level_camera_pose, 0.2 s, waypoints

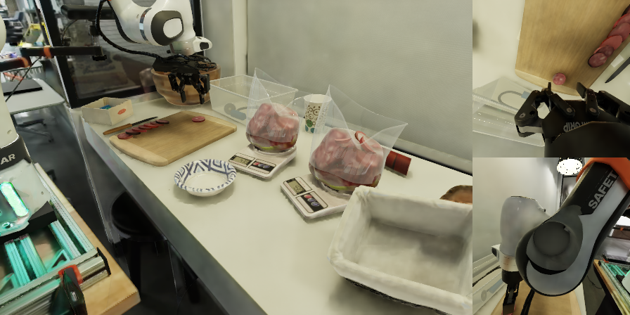R -161 318 1030, 5 98 17, -95 0 32, 67. Camera 416, -2 47 88, 100 3 0
R460579507505598517405500532067

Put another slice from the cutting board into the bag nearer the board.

R462587513506599516406500535067
